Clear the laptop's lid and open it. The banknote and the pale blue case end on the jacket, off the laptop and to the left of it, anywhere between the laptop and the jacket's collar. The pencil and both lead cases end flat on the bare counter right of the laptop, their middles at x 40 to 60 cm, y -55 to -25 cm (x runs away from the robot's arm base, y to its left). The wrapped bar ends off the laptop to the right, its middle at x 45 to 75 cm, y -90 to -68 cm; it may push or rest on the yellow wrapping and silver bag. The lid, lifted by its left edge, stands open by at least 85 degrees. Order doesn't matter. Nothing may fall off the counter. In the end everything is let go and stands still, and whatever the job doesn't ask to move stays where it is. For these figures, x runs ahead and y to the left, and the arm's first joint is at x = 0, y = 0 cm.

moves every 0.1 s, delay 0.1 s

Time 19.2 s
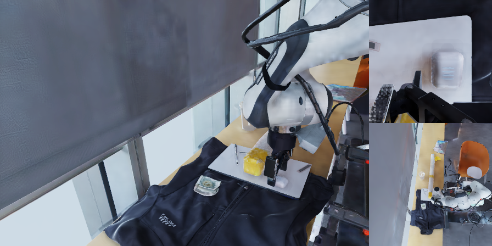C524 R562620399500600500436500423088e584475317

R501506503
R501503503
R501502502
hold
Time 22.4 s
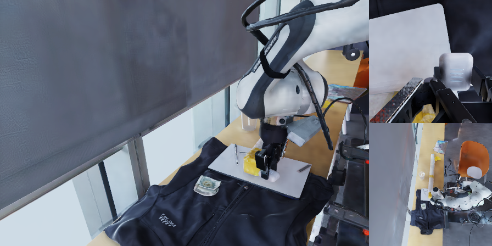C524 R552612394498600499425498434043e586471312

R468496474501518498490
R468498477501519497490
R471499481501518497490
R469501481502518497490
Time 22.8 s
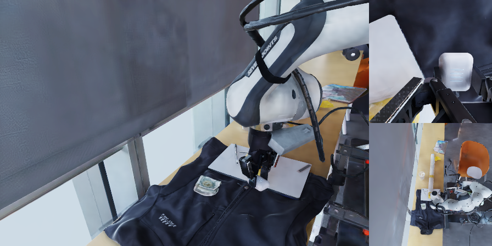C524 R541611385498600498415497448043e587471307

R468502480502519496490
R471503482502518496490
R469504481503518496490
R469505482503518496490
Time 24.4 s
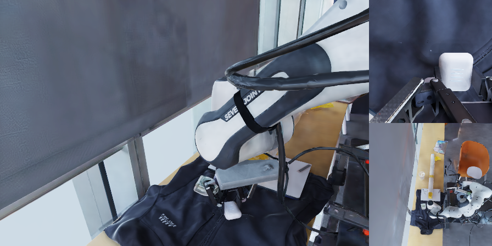C524 R523620371501600499402501479043e584484299

R495509502501503500490
R495506502502503501490
R496504501502503501490
R496503501502503501490
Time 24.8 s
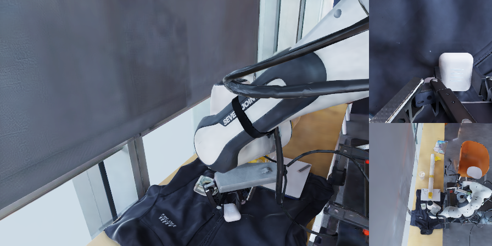C524 R522622371501600499402501480043e584486300

R496503501502503501490
R497503501
R498502501
hold
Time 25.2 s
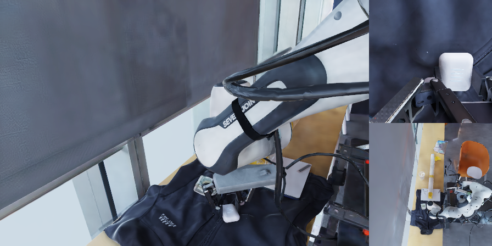C524 R521622371500600500402500482043e584486300

hold
hold
hold
hold
R500499500500500500540
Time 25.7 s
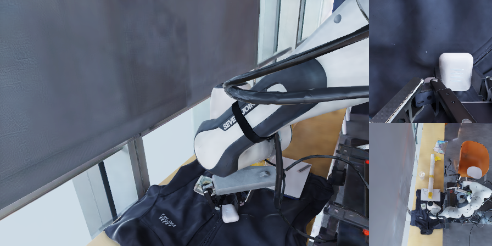C524 R521622371500600501402500482043e584487299

R500498500500500500540
R500497500500500500540
R501495500499500500537
R501472500499500500529
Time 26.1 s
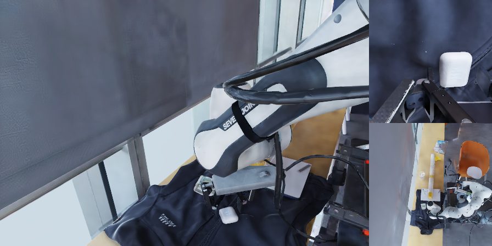C524 R521622371500600501402500482067e584486299

R501449499499500500520
R504434500499501499512
R511428497498502498500
R521441501498506497500
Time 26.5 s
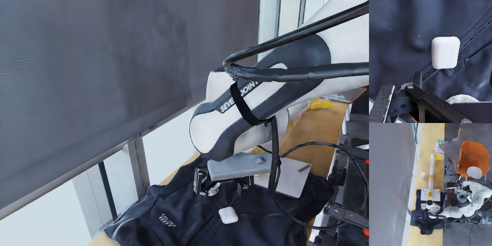C524 R517609375498600504401499483088e586481298

R529457507499509496500
R537476517501513496500
R542488526502516495500
R540494527502516495500
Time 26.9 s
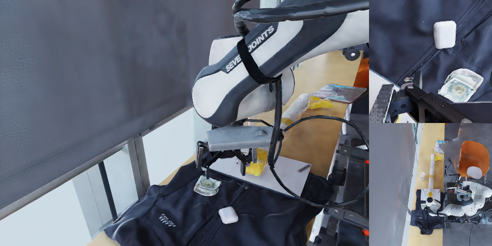C524 R522599381498600506400499494088e588475297

R539496530503516495500
R536497534504517495500
R534498535505516495500
R534499538506517495500
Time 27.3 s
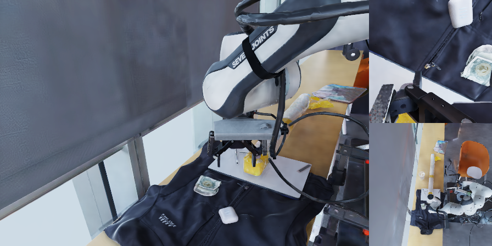C524 R530598391501600509401500512088e587475299

R535499540506517495500
R533499538506516495500
R534499539506517495500
R534499540506517495500
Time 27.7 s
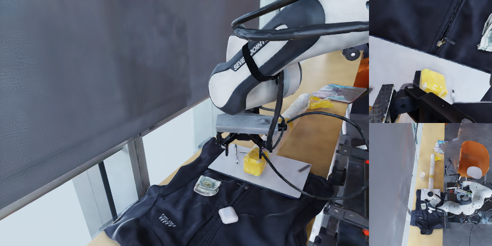C524 R538599403505599513404501529088e586478301

R532499538506516496500
R532499539506517496500
R531499540506517496500
R528498538506516496500
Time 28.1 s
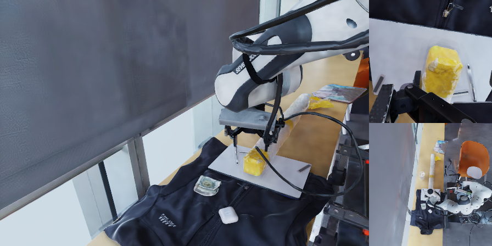C524 R546599414509598518411500546088e584482305

R522502531505513496500
R517506525504510496500
R511514517502507496500
R508521512502504496500
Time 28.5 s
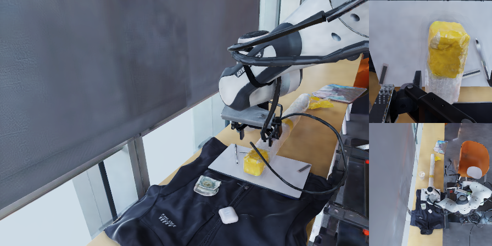C524 R552600422512597521417499556088e582486308

R505528506501502497500
R503531504
R501529503
R500525503
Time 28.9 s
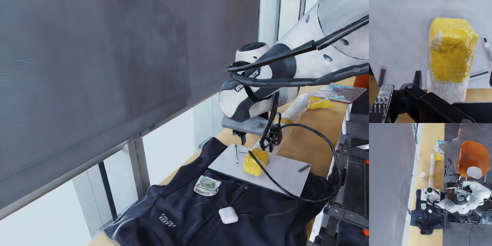C524 R553608423515596521418500558088e581491310

R499520503
R499516503
R499513503
R499512503
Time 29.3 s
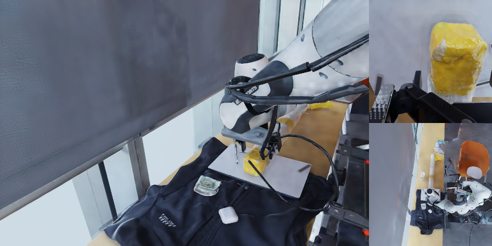C524 R553613423516596522418500558088e580495311

R499510502
R499510502
R499510502
R499508502
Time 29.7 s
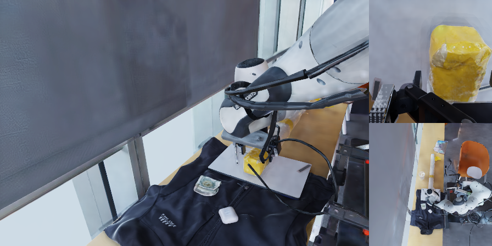C524 R553615423516596522418500558088e580496312

R499506502
R499503502
R499502502
hold
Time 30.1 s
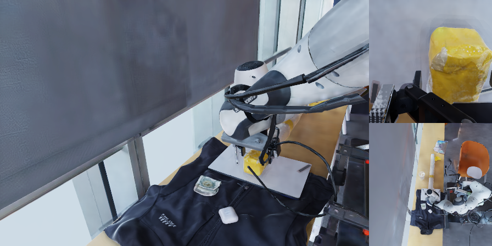C524 R553617424516596522418500558088e580497312

hold
hold
hold
hold
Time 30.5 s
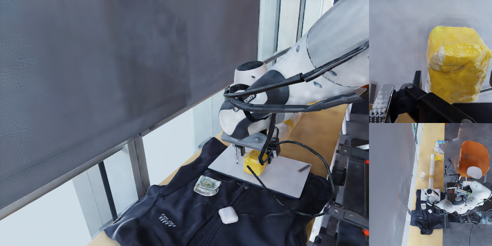C524 R553617424515596521419500558088e580497313

hold
R500499499500500500460
R501499499500500500460
R501499499500500500460
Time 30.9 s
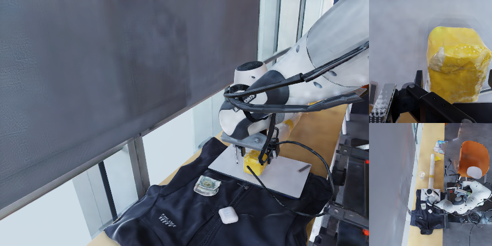C524 R553617424515596521419500558075e580497313

R501499499500500500460
R501499499500500500460
R501500498499500500460
R501500498499500500460
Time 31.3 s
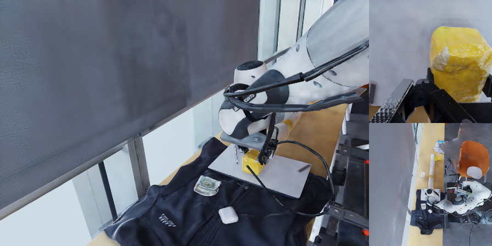C524 R553617424515596522419500558059e580497313

R501500498499500500460
R501500498499500500460
R501500498
R501500498
R501500498
R501500498
R501500498
R501500498
R504490501
R506480504
R510478508499499500490
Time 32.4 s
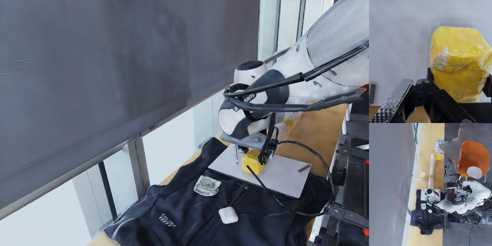C524 R553617424515597521419500558059e580497313

R514477514
R521478525500498500490
R528481534501497500490
R527483536501497500490
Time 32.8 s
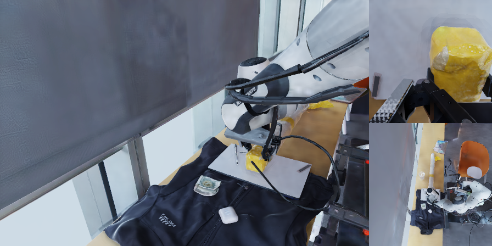C524 R558615427516597520418502557059e580495316

R528484540501496501490
R528484543502496501490
R522484539503496501490
R521484542503496501490
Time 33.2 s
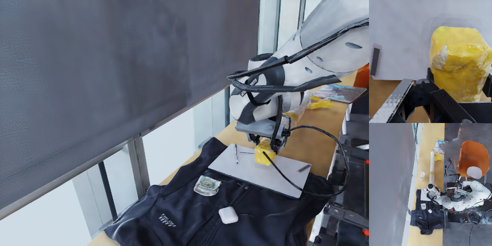C524 R567615437516597518417503556059e579495323

R520485544503495501490
R515485542503495502490
R516486547504495502490
R516487551504495502490
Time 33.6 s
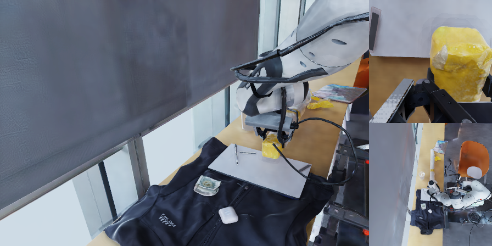C524 R575614446515597518416503554058e580495330

R512488548504495501490
R513489551504495501490
R514490553504495500490
R512492549504496500490
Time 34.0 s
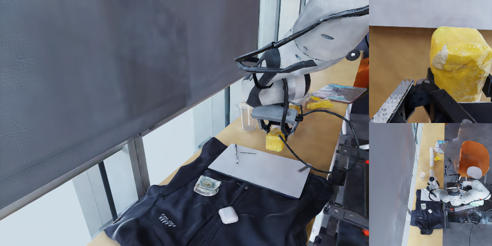C524 R581613456513597518415502552058e581495339

R514493551504496499490
R516495553504496499490
R515496549504497498490
R517496551504497498490
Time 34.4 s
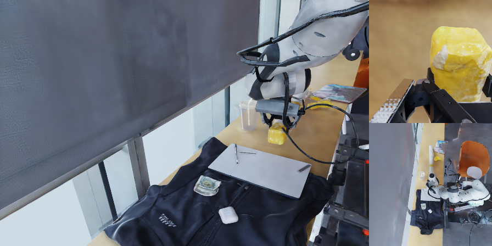C524 R586613467512597519415500552058e584497348

R518496552503497498490
R516495548503497498490
R516498547502497497490
R515501544502497497490
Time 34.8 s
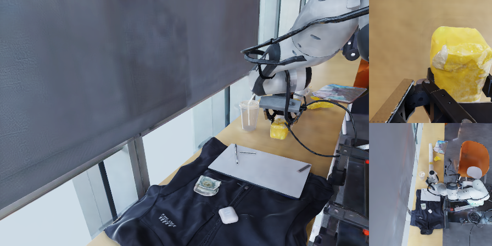C524 R592614478511597520415499552058e587500357

R514503541502497496490
R510502532502497496490e513513522
R507505526502497496490e512512518
R504507521502497496490
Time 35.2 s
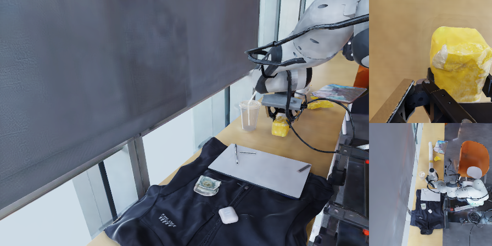C524 R596616485511598519415499552058e590503364

R501507519503497496490
R501507518503497496490
R502507518503497496490
R502507518503498496490e509508512
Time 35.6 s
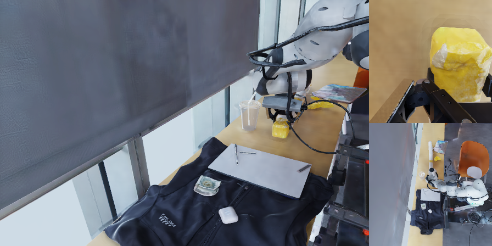C524 R596619486510598519414499551058e592504367

R503506518504498496490e509507512
R503506518504498496490
R501502517503498497490
R500499515503498497490
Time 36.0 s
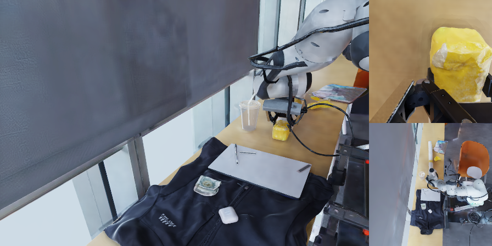C524 R597621488511597519414499551058e594506369

R500499513503498497490
R500499511503498496490
R500499511503498496490
R500499511503498496490
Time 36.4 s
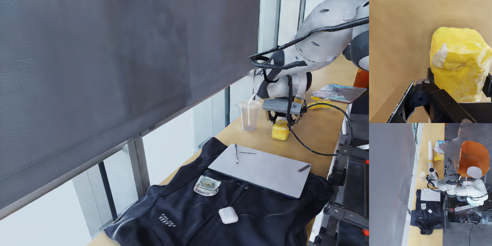C524 R597621489511597520414499551058e594506370

R500499510503498497490
R500499509502499497490
R500499506
R500499504
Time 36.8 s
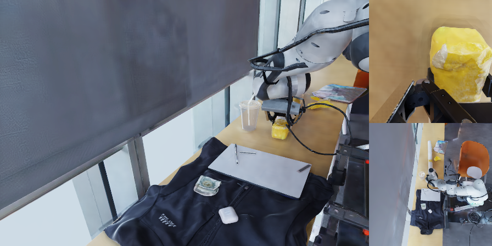C524 R597621491513597521413500550058e595507370

hold
hold
hold
hold
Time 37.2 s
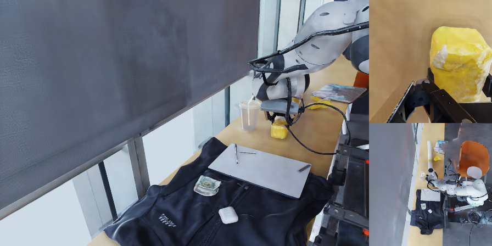C524 R597621492514597522413501550058e595507371

R501499498
R501499498
R500499497
R500499497
R500499497
R500499497500500501518
R500498497500500501518
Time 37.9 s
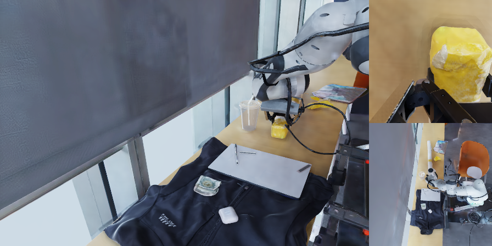C524 R597621492514597522413501550058e595508371

R500497497500500501518
R500497496500500501512
R499479491
R497460487e492462488
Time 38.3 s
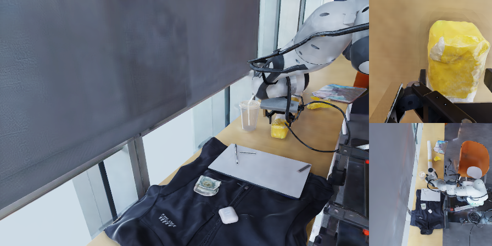C524 R597618494515596524413501549076e594506370

R494457481498500502500e490457485
R489461475496500503500
R482477465495498503500
R478490459495496502500
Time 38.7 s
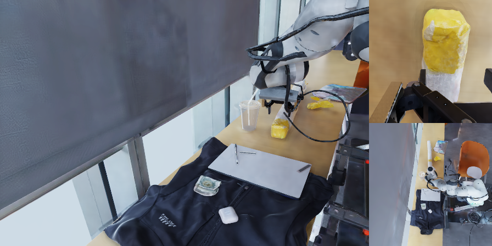C524 R593605493514595527413499549076e592500365

R472501454496494501500
R469507451497493500500
R466508451498492500500
R466508452499492500500
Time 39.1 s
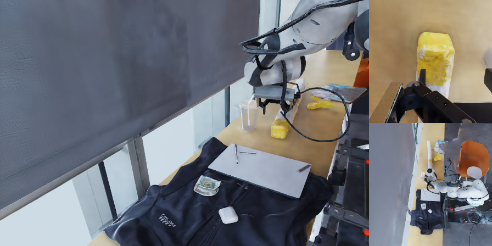C524 R584604483513595527410500543076e588495358

R466508454499492501500
R466507455499492502500
R467507455499492502500
R466507456499492502500
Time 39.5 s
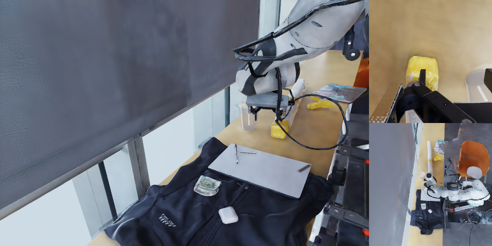C524 R573605473513595530407501536076e584494348

R466507455498492502500
R466507455498492502500
R466507456499493502500
R467507456499493502500
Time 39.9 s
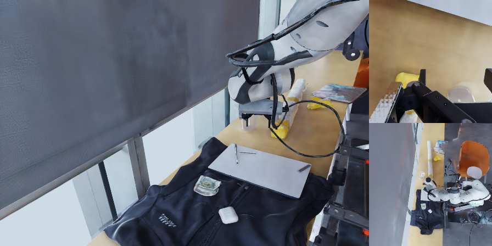C524 R561606463510594532404501528076e582493340

R467507456499493501500
R467507456499493501500
R469507458499494501500
R479506467499496501500
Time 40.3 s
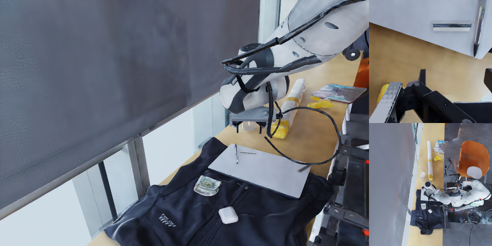C524 R550606452508594534402501520076e580493332

R484506471498497501500
R488506475
R490506477498499501500
R490506478498499501500
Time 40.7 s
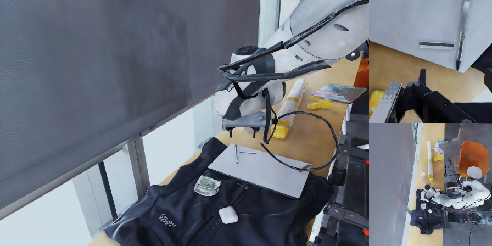C524 R544607447507594535401501516076e580493327

R491507479
R493507481498499501500
R494507483
R495506484
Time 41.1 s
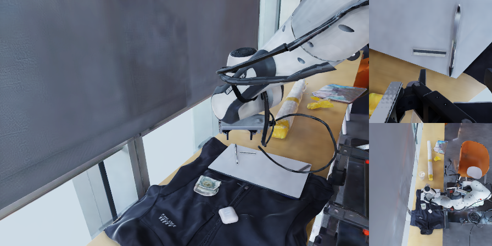C524 R541607443506593535401501514076e580493325

R495506484499500501500
R495506484
R497506486
R499507487
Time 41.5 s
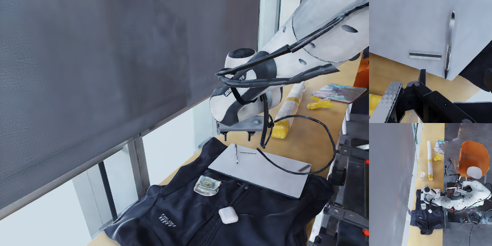C524 R539607441506593536401501513076e580493324

R502507490
R503507491
R504507491
R504507491
